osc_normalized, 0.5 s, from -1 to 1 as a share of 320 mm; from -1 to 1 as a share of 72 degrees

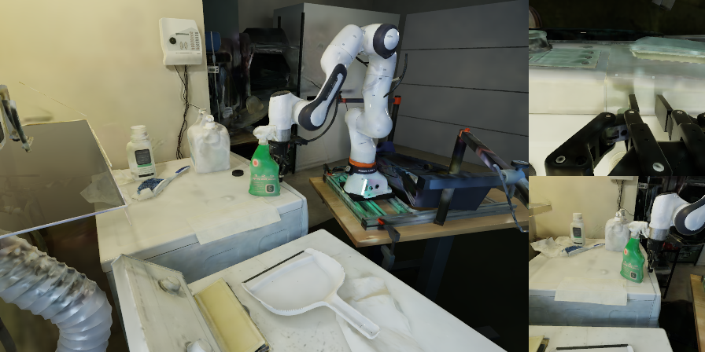R 416 105 15, 1 -1 -100, -39 92 -1, 26. Camera 618 1159 482, -12 -91 -39, -99 14 -1

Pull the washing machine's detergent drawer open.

[-0.075, -0.034, 0.011, -0.008, 0.011, -0.003, 0.43]
